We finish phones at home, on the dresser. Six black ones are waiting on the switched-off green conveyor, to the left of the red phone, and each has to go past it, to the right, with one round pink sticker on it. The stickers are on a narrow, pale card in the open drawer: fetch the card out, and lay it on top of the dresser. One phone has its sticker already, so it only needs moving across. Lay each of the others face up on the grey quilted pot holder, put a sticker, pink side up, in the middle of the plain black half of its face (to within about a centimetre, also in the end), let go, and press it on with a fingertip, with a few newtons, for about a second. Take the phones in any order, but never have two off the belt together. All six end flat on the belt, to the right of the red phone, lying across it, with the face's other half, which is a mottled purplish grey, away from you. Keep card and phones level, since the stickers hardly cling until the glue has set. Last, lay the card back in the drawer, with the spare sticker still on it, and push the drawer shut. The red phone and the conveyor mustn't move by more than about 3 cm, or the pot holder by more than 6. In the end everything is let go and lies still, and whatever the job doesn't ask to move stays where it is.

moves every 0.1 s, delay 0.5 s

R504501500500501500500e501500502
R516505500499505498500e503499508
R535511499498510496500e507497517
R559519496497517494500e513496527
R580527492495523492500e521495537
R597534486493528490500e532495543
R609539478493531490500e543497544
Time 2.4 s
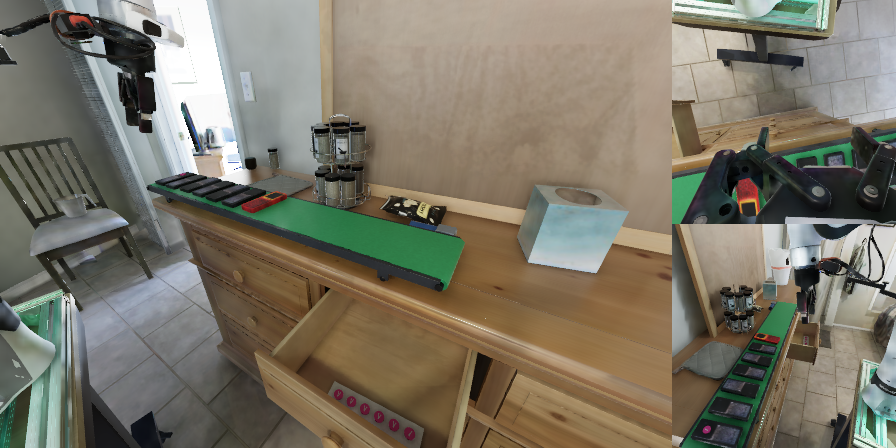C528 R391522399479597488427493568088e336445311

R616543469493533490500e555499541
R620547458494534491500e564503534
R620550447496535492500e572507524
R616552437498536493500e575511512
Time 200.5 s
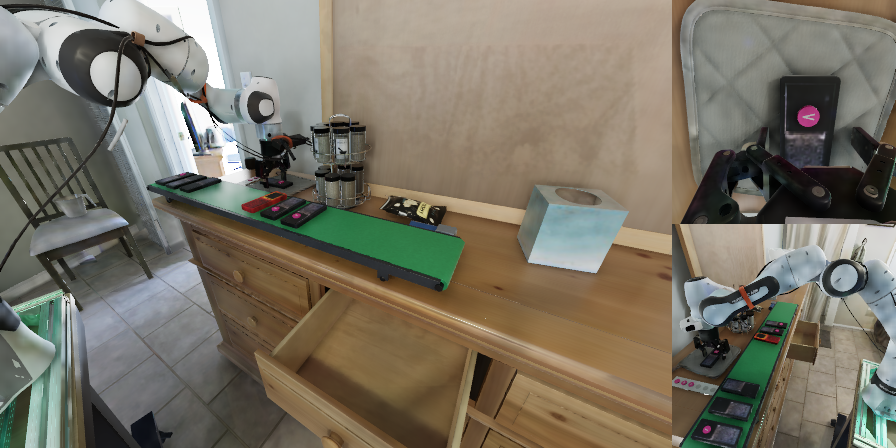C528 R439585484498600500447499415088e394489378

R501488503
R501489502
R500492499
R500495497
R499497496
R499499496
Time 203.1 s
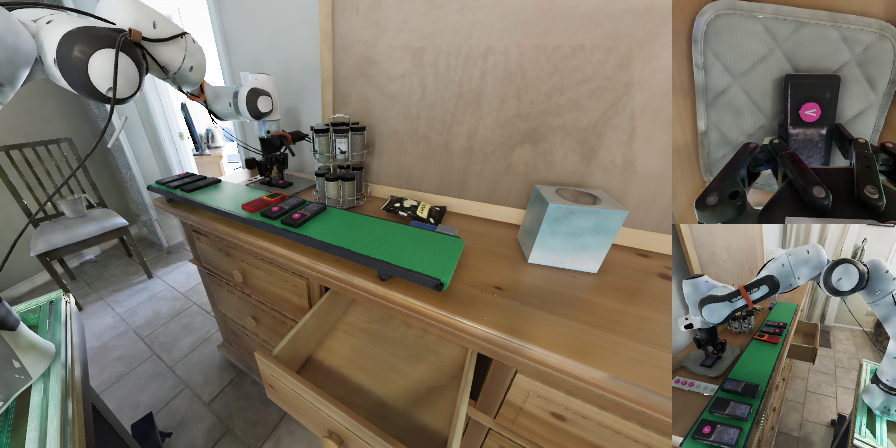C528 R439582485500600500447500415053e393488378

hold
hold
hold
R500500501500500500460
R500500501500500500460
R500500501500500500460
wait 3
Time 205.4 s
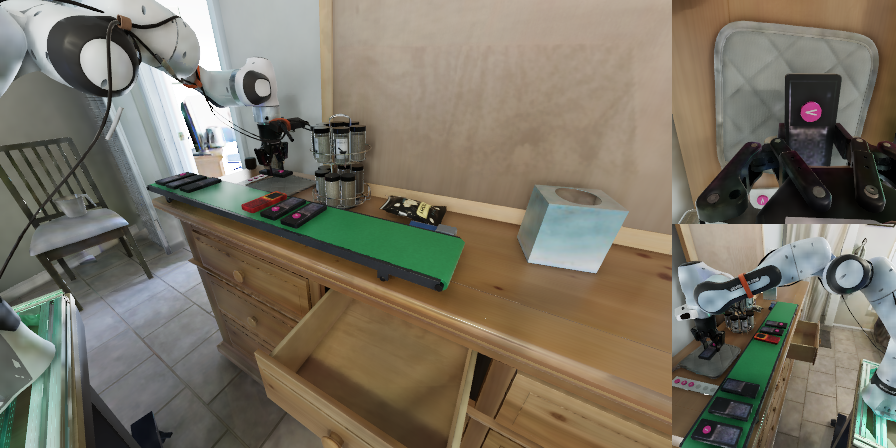C528 R441568484503600499444501417053e391483376

R490502446502529501490
R489501446503529500490
R488500446503529500490
R488500446503528500490
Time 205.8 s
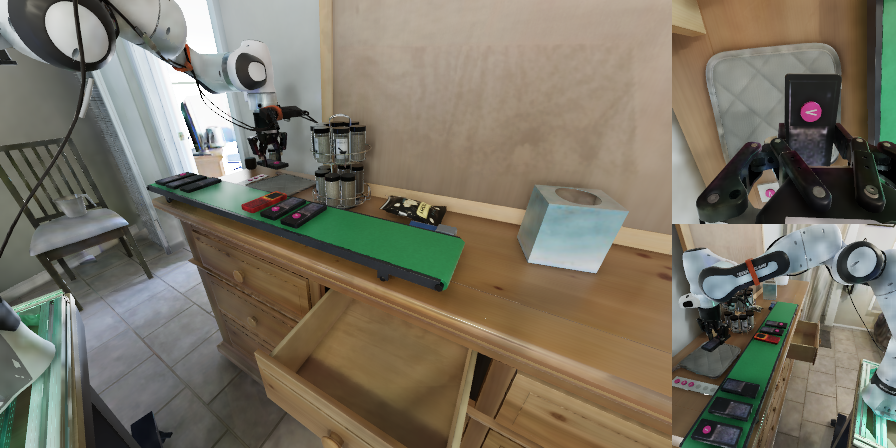C528 R440562475501600498427499432053e389474369

R488500446503528500490
R489500447503529500490
R489500448504529500490
R490499448504529499490
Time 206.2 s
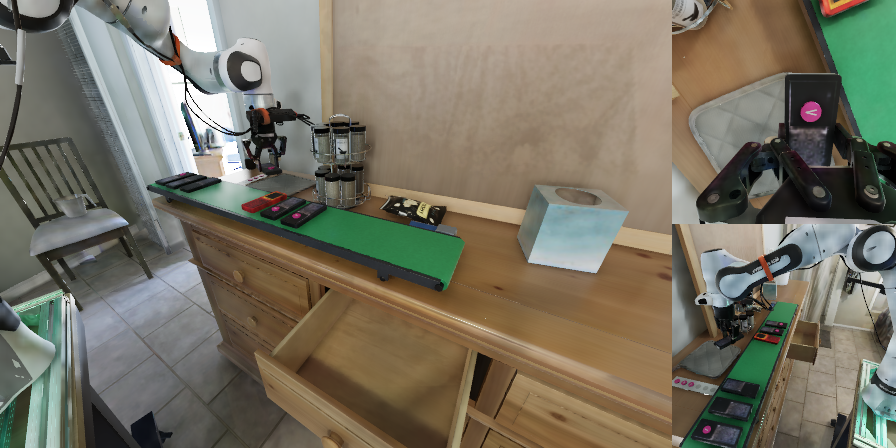C528 R439563462500600497410499456053e385465361

R491499448504529499490
R495499448504528499490
R499499448504527499490
R506499450504525499490
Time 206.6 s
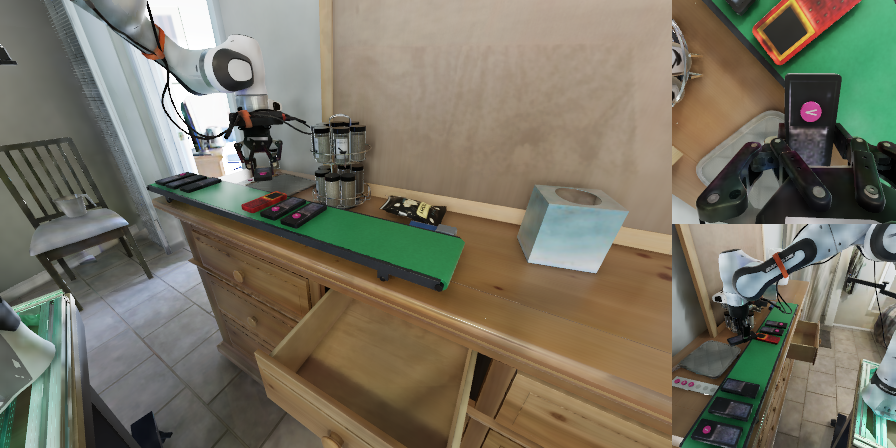C528 R438563448500600496401499483053e380457353

R511500452504523499490
R518500457504520500490
R522501461504517500490
R528501467504513500490
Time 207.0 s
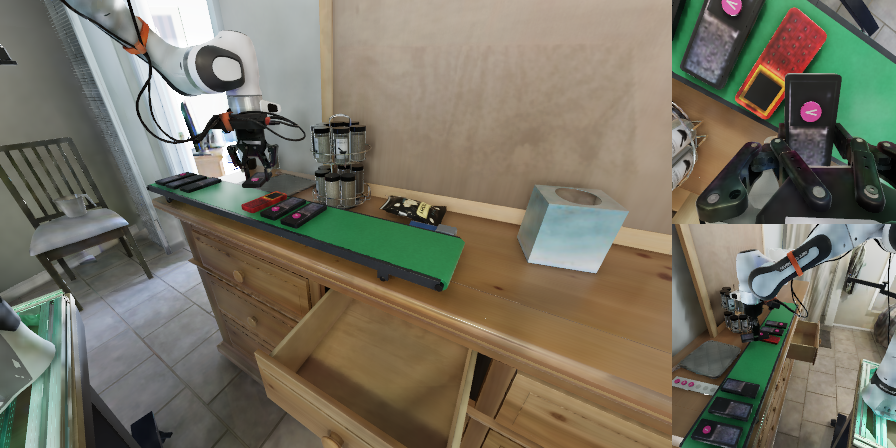C528 R439563434500600496401500511053e374452346

R531501471504510499490
R533501475504508499490
R535501477504506499490
R538502479504505500490
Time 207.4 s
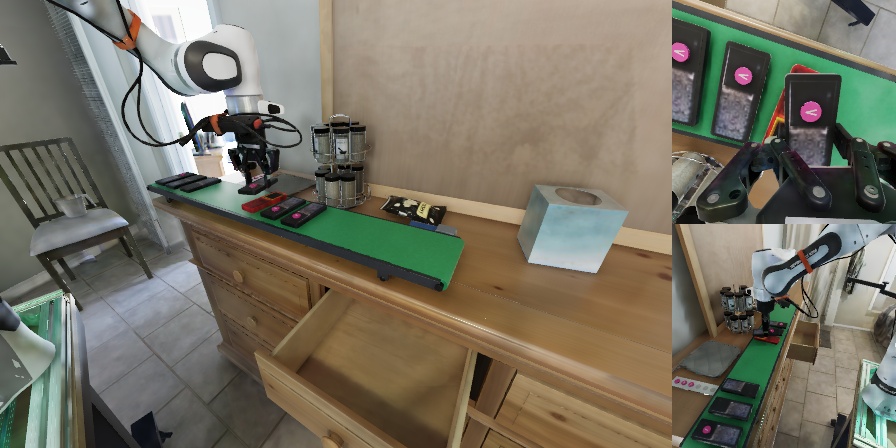C528 R445562420499600496405501531053e371449341

R541502480504504500490
R544503482504503500490
R545504482504503501490
R545505482504503501490
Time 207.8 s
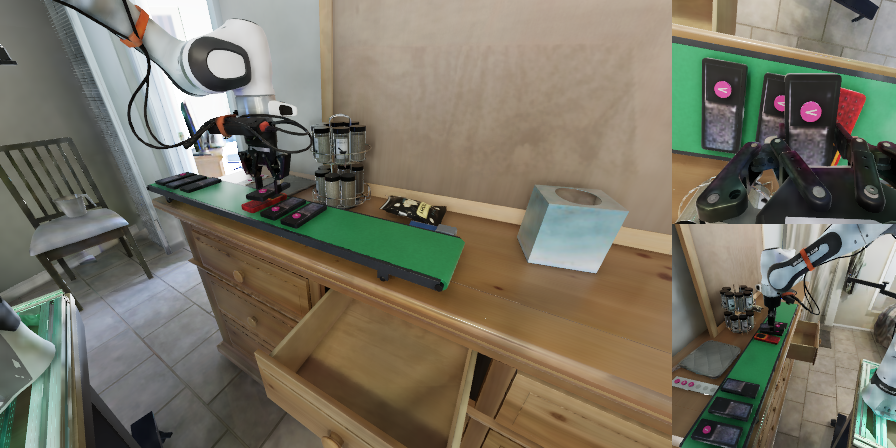C528 R454562410500600496409501541053e373449339

R544505482503502501490
R544505482503502501490
R543504482503502502490
R541505483503502502490
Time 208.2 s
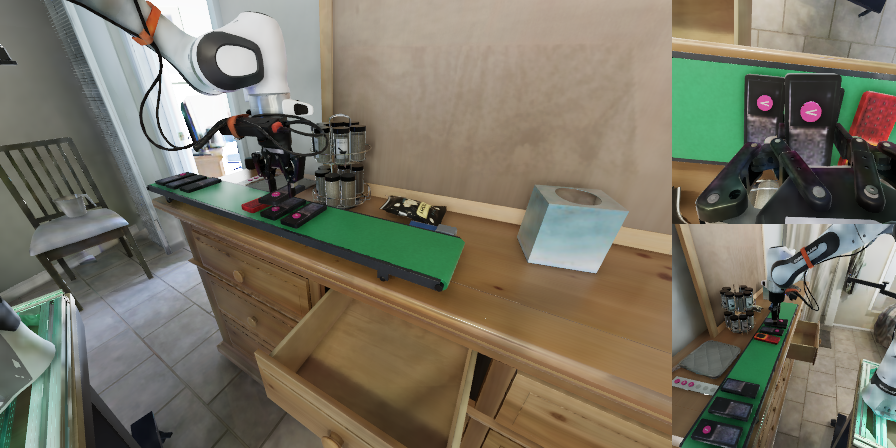C528 R466562402501600497412502547053e376450338

R537505485503502502490
R531505489503501502490
R523510493503500503490
R517513497503499503490
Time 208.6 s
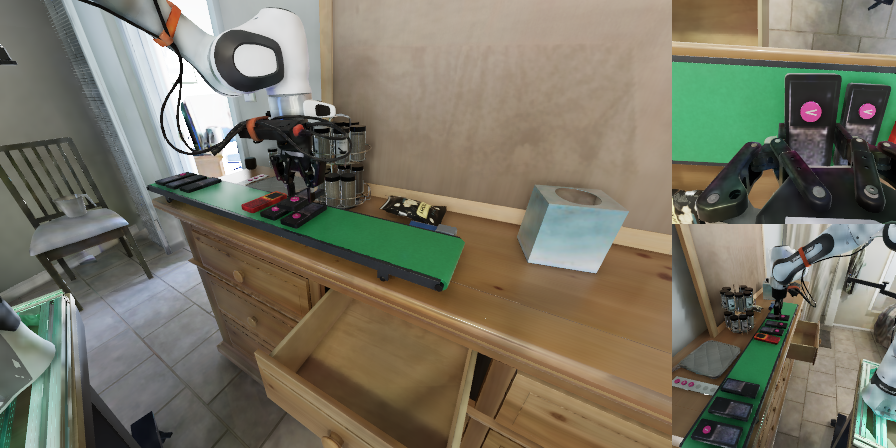C528 R478562395502600497414503551053e381453338

R513515499503499502490
R511515500503499502490
R510512501503499501490
R509511503504498501490
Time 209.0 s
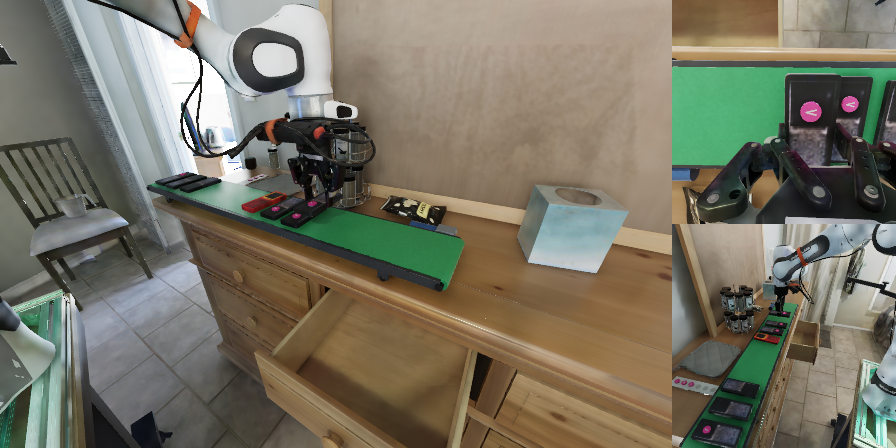C528 R488563389502600497416503554053e386455339

R508511503504498501490
R507512504504498500490
R507513504504498500490
R507511504504498500490
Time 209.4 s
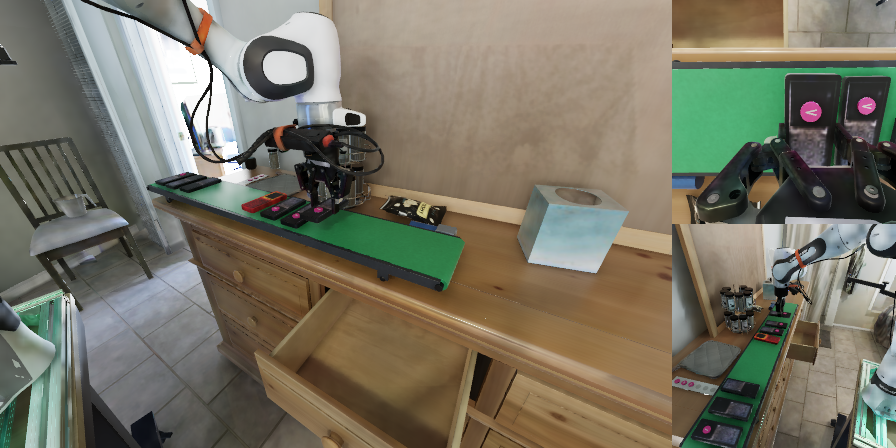C528 R490566388500600497417502555053e389457339

R507509504504498500490
R507506504504498499490
R507505504504498499490
R507504504504498499490
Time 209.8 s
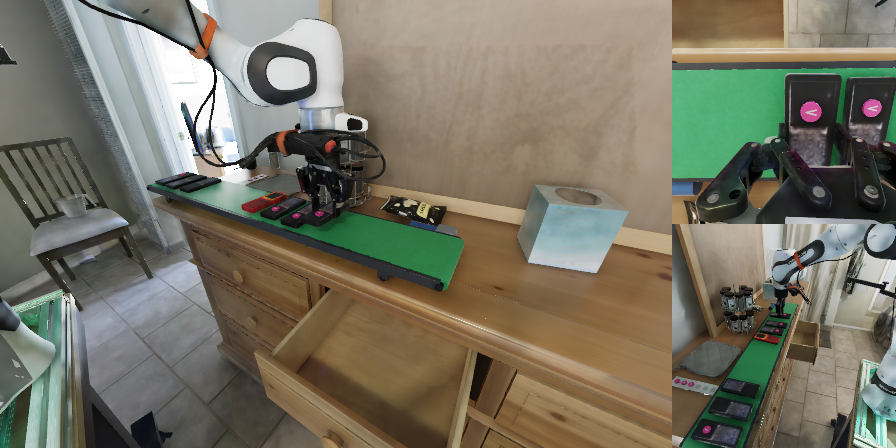C528 R490568388500600496417502555053e390458340

R507504504504498499490
R506504503504499500490
R504504501
R502502501
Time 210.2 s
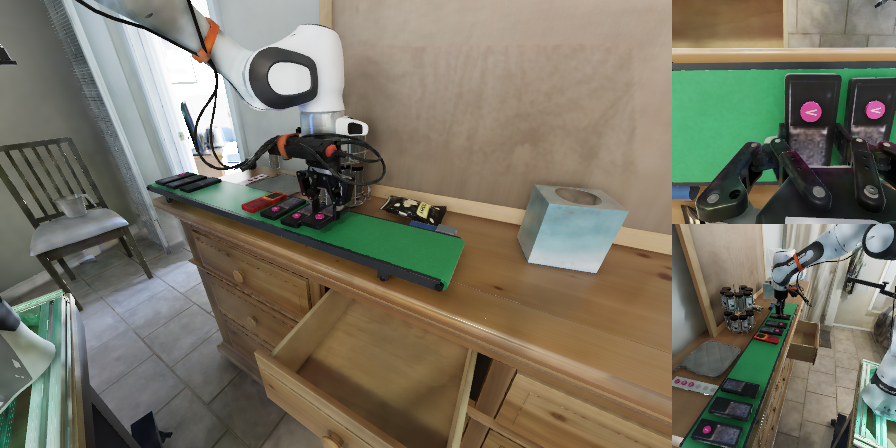C528 R490570388499600496417501555053e391458340

hold
R499499503
R499499503
R499499502
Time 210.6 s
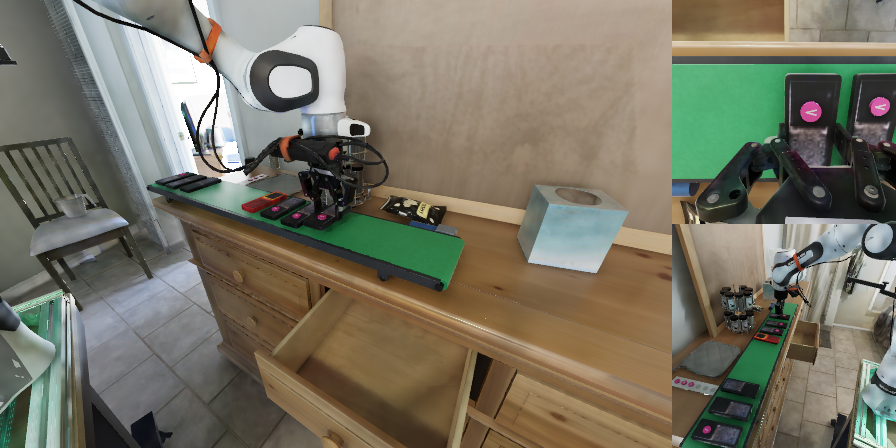C528 R491570388500600499416500554053e392459340

hold
hold
hold
hold
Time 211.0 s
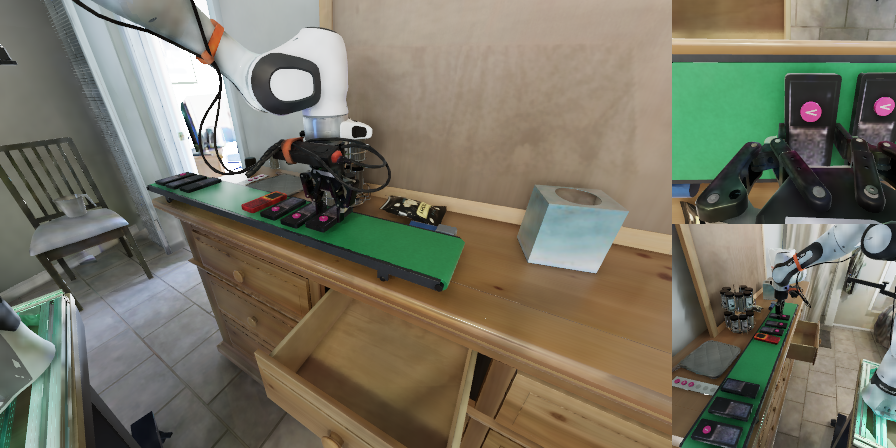C528 R492571389500600500416500554053e392459340

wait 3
R499502500
R499505500
R499507500
R500508500
R501509501
R501508501
R502506501
R502504501
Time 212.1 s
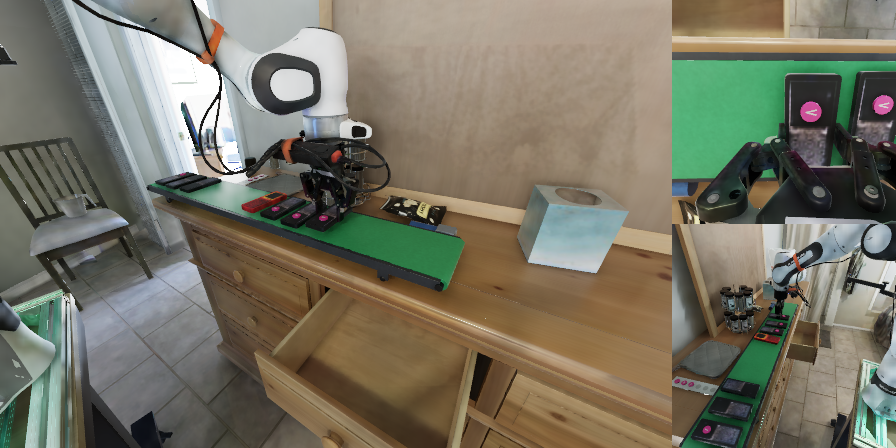C528 R492571389499600500416499554053e392459340

R502502501
R502501501
R502501501500500499514
R501501501500500499509
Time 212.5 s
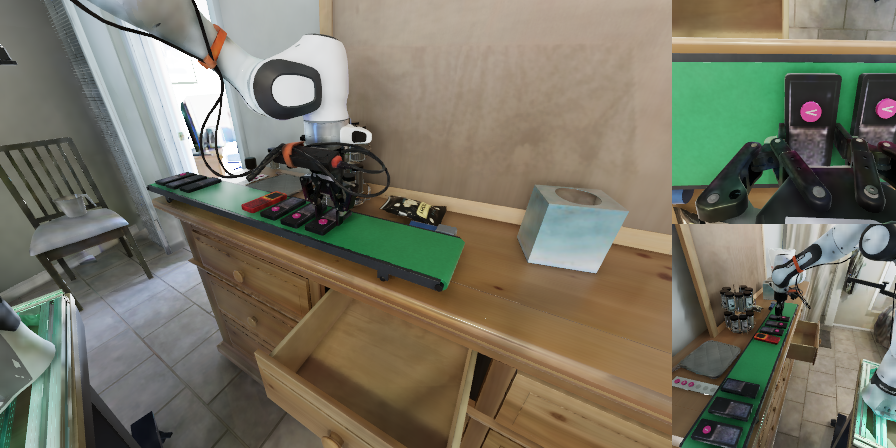C528 R491573389499600500416499554053e393460340

R500501500500500499509
R500501500
hold
hold
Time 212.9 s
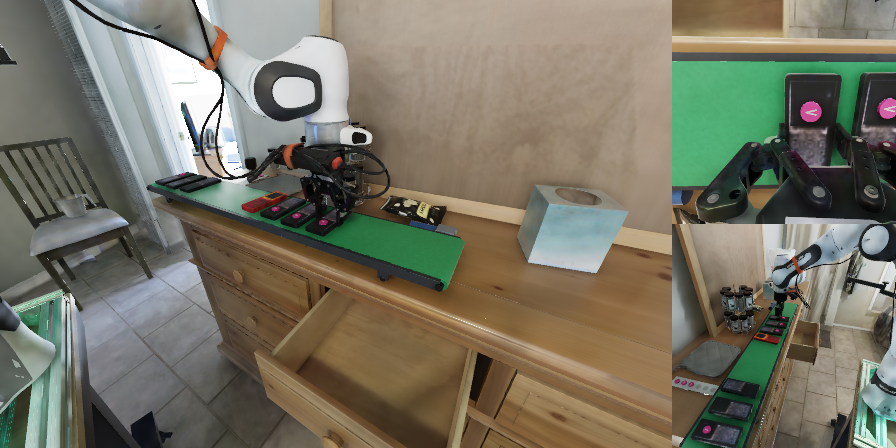C528 R492574389499600500416499554053e393460340

hold
hold
hold
hold
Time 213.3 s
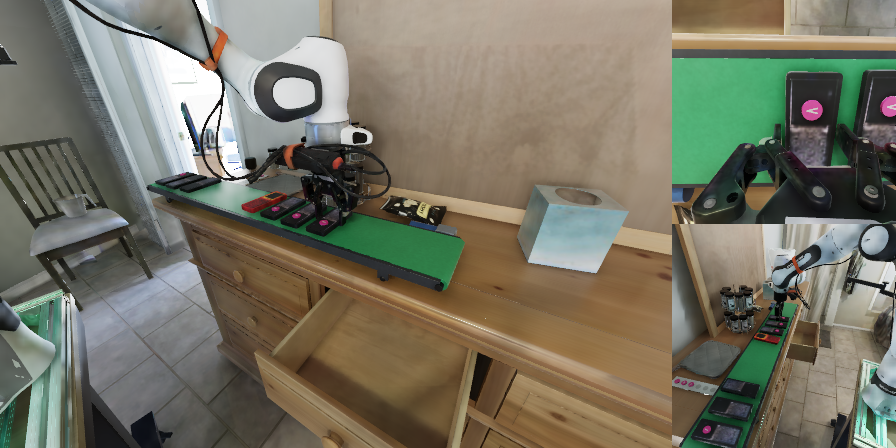C528 R492574390500600501416499554062e393460340

hold
R498491499
R499482499
R493470502
R488460505
R475465512
R464473518
R456484521
R452492521498501502500
R452495520
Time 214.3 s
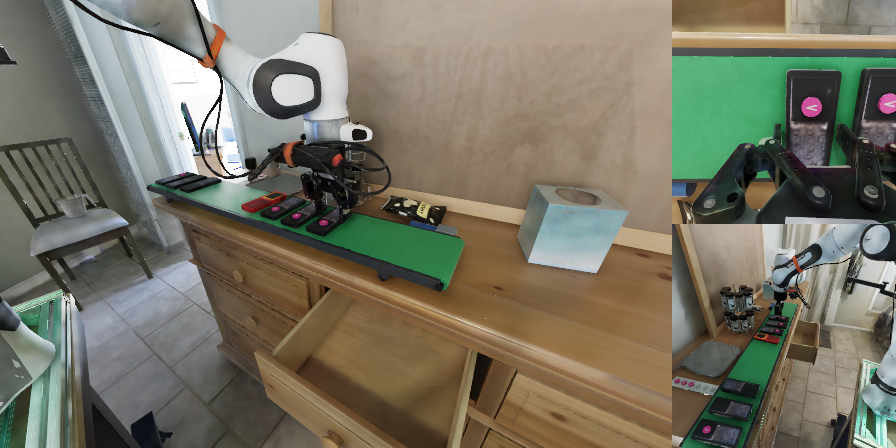C528 R492570390501600501416500554062e391459340

R454495519
R456494518
R457494518
R458494519
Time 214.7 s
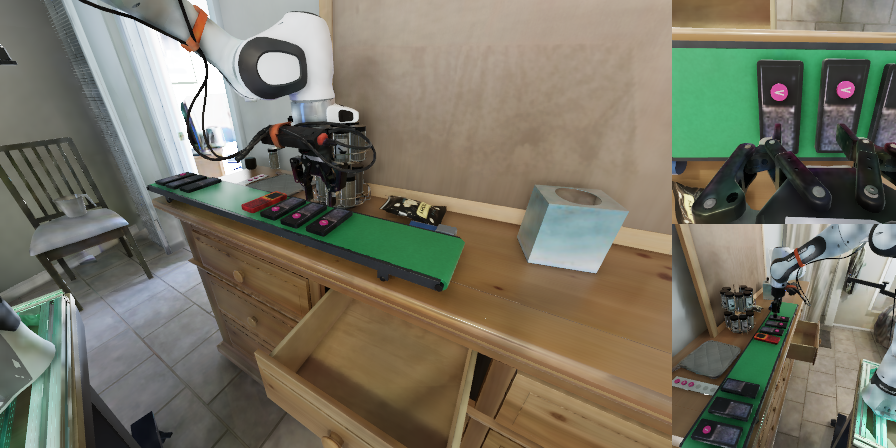C528 R483564398501600502416500554062e386455340

R459494519
R459494519
R460494519
R461494519
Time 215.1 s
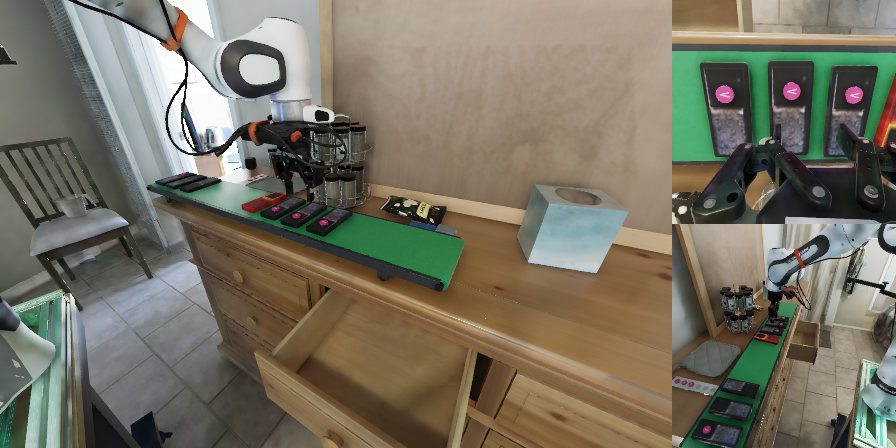C528 R472564405499600501416499554062e381453340

R461495519
R461495519
R462495519
R462494519
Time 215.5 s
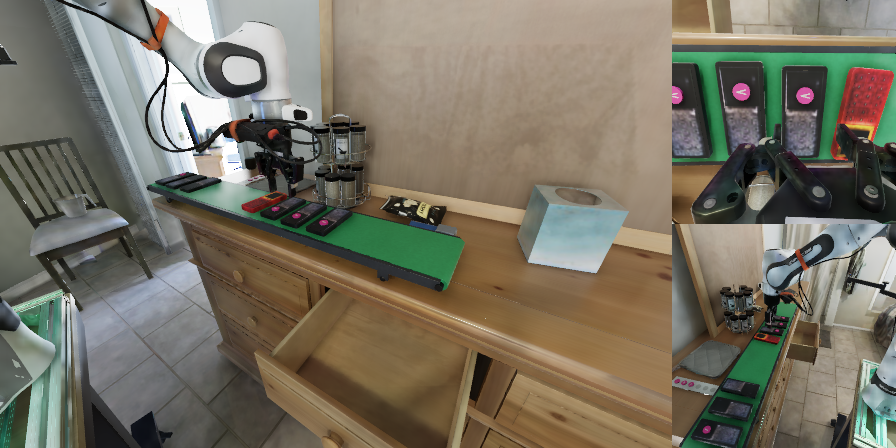C528 R459564413498600501416498554062e376451340

R463494519
R463494520
R463494520
R463495520
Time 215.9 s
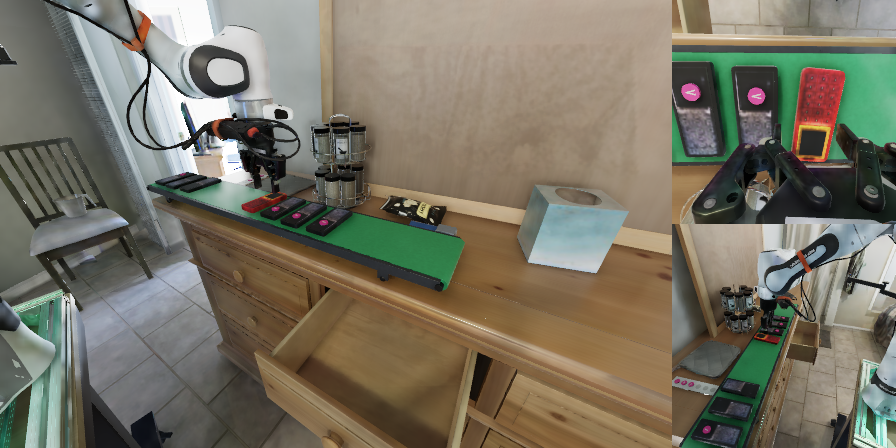C528 R446564421498600501416498554062e371450341

R464495520
R464495520
R465494520
R465494520
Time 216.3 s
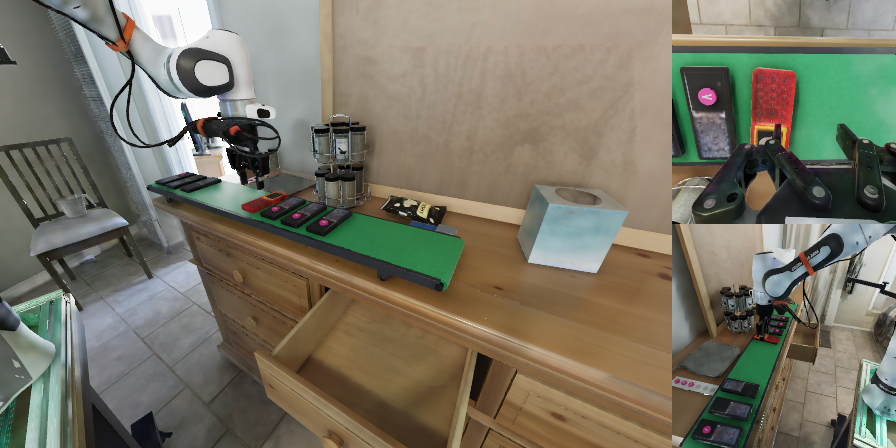C528 R434564429498600501416498554062e368449342

R465494520
R466495521
R466495522
R467495523
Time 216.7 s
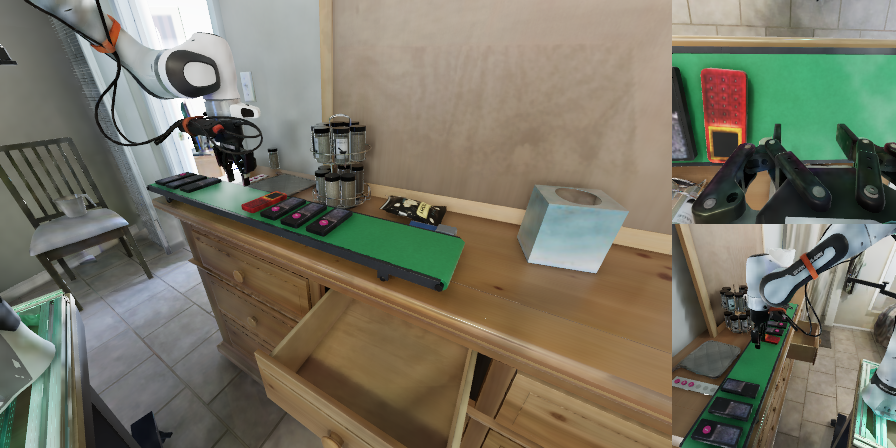C528 R423564436498600501416498554062e366449343

R467495524
R468495526
R468496528
R469496530
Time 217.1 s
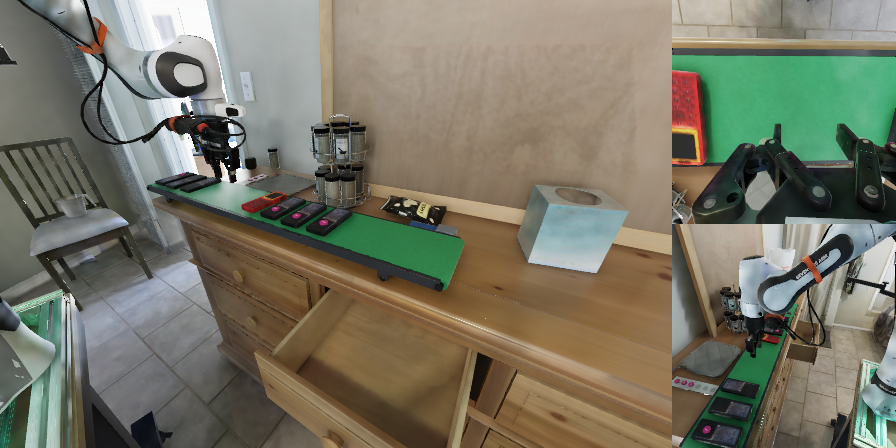C528 R411564443498600501416498554062e364449344

R469498531
R471498530
R474499527
R480499523
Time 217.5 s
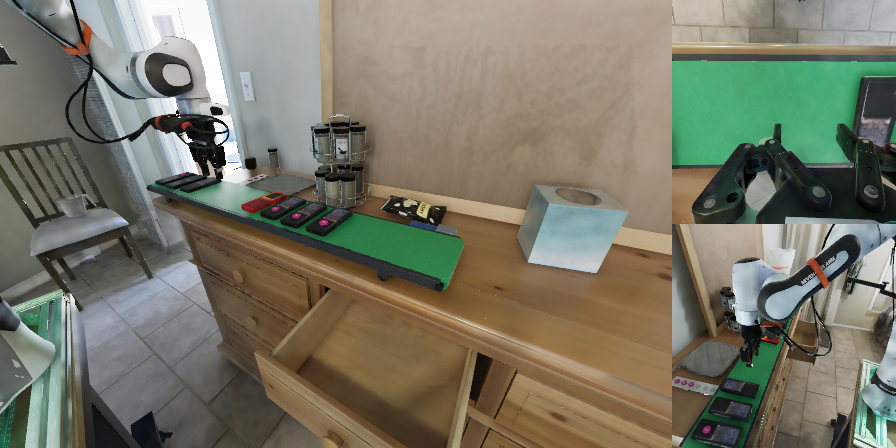C528 R397563450499600501416499554062e361449346

R486503518
R492506514
R495508511
R497508510
